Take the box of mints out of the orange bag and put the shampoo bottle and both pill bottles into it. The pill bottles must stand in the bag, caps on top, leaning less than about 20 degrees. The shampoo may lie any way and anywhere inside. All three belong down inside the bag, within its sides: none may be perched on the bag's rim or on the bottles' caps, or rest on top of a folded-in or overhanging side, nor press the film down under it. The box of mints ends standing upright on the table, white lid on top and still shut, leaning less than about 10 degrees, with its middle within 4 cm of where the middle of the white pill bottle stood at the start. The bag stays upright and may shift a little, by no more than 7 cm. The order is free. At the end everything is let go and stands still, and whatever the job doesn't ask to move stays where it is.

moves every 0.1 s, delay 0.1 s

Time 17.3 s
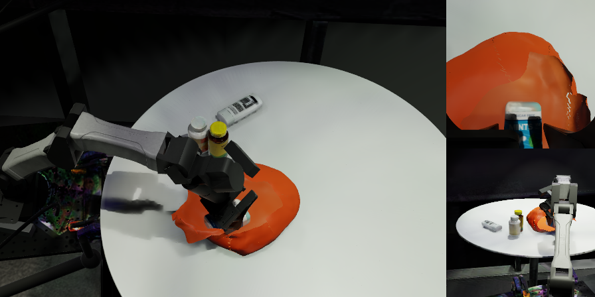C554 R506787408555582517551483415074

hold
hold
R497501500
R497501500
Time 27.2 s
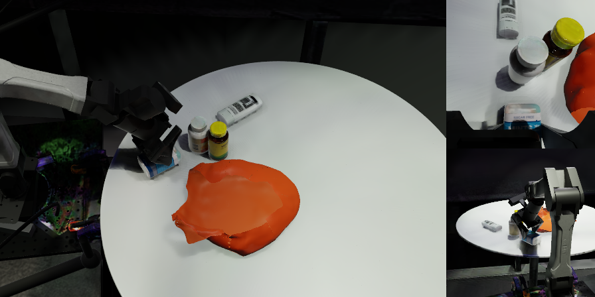C554 R466787450555581520554484417057

R500506500
R500505500
R500504500
R500502500
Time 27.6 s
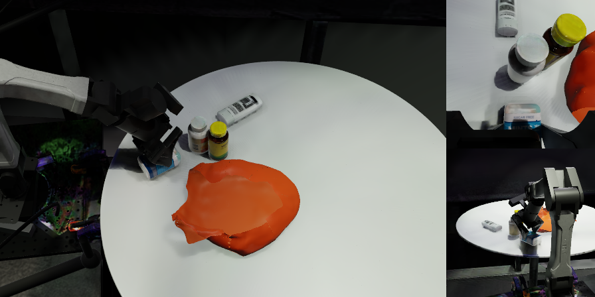C554 R466788450554582519554484417057

hold
hold
hold
R500500500500500500517
R500500500500500500517
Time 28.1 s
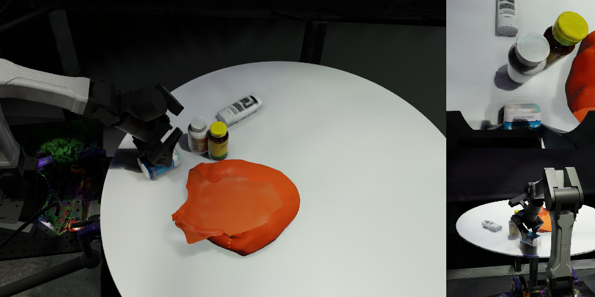C554 R466788450554582519554484417058

R500500500500500500516
hold
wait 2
R495477499
R492455498
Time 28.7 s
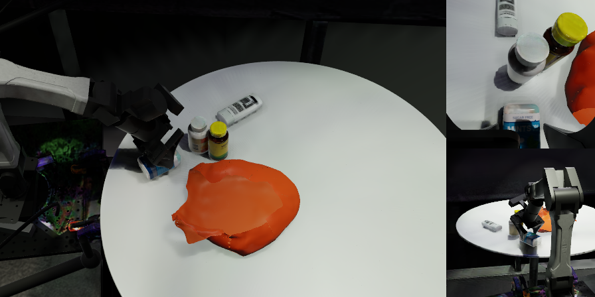C554 R466788450554582519553484417074

R496433503502499500500
R501421507503498498500
R508431518506496498500
R513451528508495501500
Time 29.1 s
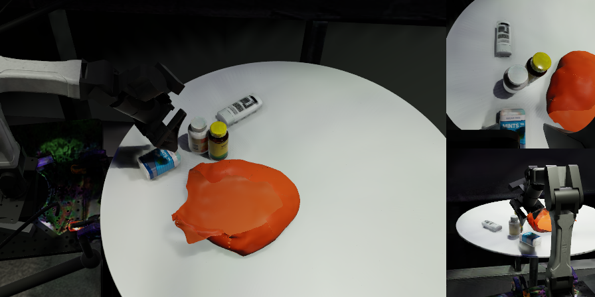C554 R471767450561577520552480417074

R516482536510493506500
R517501537511493507500
R517506535511494506500
R509502525509496505500
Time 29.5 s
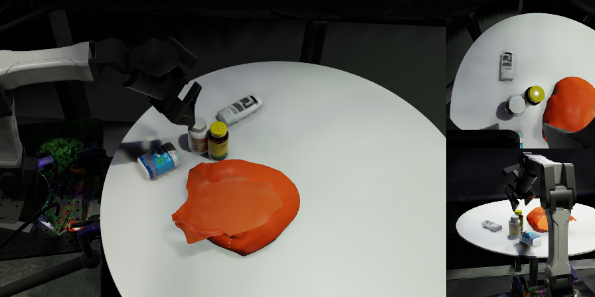C554 R481758459562573528556484419074

R514495527509496501500
R519492530509495499500
R526493535510495498500
R520496528509495498500
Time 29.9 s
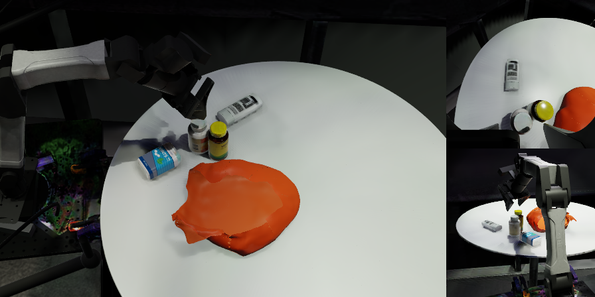C554 R487758466561572535559489420074

R522496528509496497500
R526494529510496496500
R535491534511495494500
R526492529509495495500
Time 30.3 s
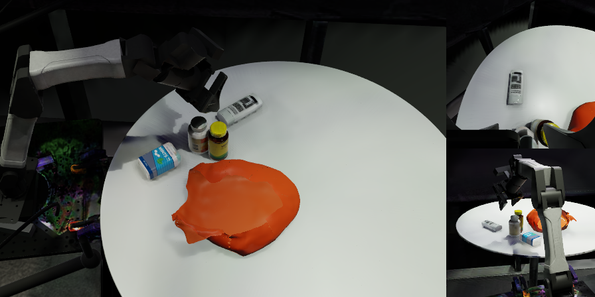C554 R495760473561568541561493421074

R524499528509495496500
R524504528509495496500
R529507530510495495500
R523506526509496496500
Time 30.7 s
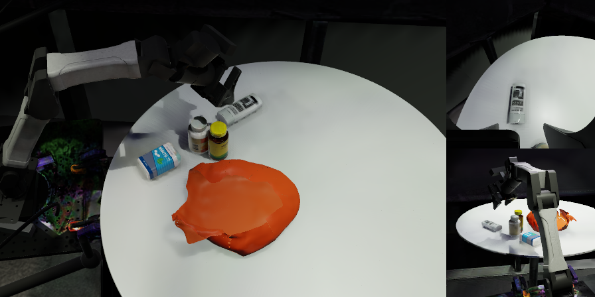C554 R503762480561563547563496423074

R518507522508496496500
R515503518507496495500
R514504516506497495500
R511510514505497498500
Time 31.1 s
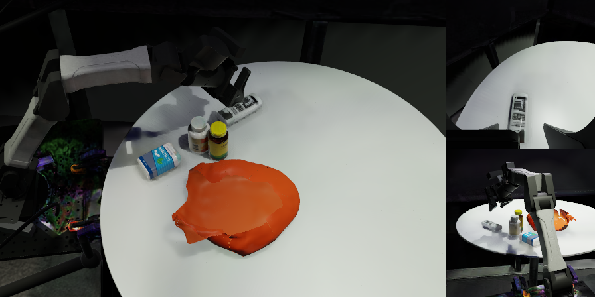C554 R509765485563558551565497424074

R507517513505497500500
R504519512504497502500
R503518510504497502500
R503514510503497501500
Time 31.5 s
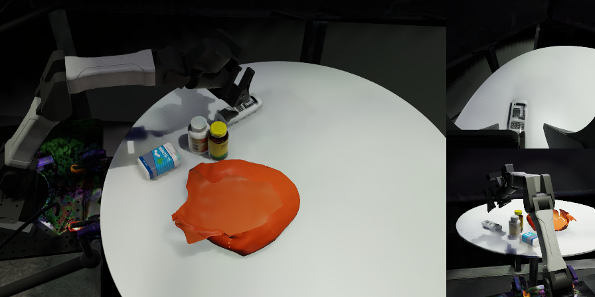C554 R512768487564556553565497424074

R502513510503497501500
R502514510503497502500
R501513509503497502500
R499512508503497503500
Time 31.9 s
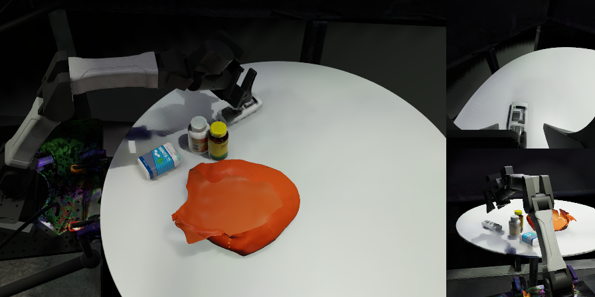C554 R514770489564554554566497425074

R498509507502498503500
R497508506502498502500
R497508506502498502500
R497508506502498502500
